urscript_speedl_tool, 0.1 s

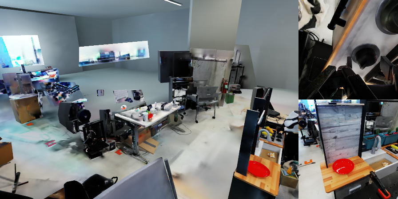R 1494 959 1571, 2 92 39, -97 -7 22, 50. Camera 992, 0 33 94, 100 0 0

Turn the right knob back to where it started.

speedl(in_tool([-0.001, 0.015, 0.000, -0.03, 0.00, -1.55]), a=5)
rq_move(109)
